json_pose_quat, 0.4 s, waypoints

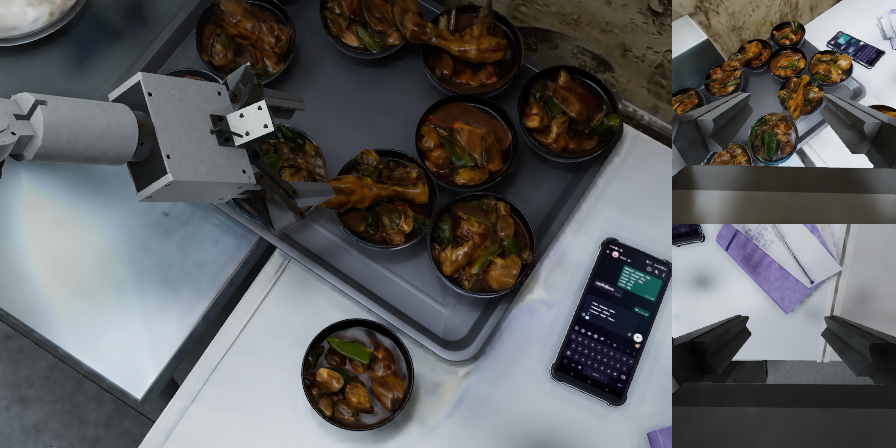R 406 -474 178, 3 1 -100, 0 -100 -1, 74. L 551 72 167, 56 -36 -74, -62 -77 -10, 73. Camera 236 -162 1043, 29 19 -94, 55 -84 0
{"right": {"position": [0.406, -0.474, 0.178], "rotation": [0.006, -1.000, -0.002, -0.014], "gripper": 0.074}, "left": {"position": [0.551, 0.072, 0.167], "rotation": [0.074, 0.874, -0.328, 0.350], "gripper": 0.073}}

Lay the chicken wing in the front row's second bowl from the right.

{"right": {"position": [0.405, -0.474, 0.178], "rotation": [0.005, -1.000, -0.002, -0.014]}, "left": {"position": [0.505, 0.150, 0.199], "rotation": [0.046, 0.944, -0.228, 0.233], "gripper": 0.074}}
